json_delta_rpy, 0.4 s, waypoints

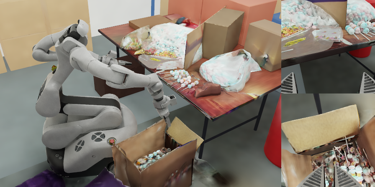R 521 -264 494, 30 8 -95, 20 -98 -2, 16. L 341 267 625, 93 2 -35, 1 -100 -2, 119. Camera 165 -1605 1674, 11 82 -56, 99 -13 0

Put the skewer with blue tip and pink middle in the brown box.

{"right": {"position": {"x": 40.6, "y": 80.5, "z": 121.2}, "rotation": {"roll": 3.0, "pitch": -8.1, "yaw": 0.7}}}
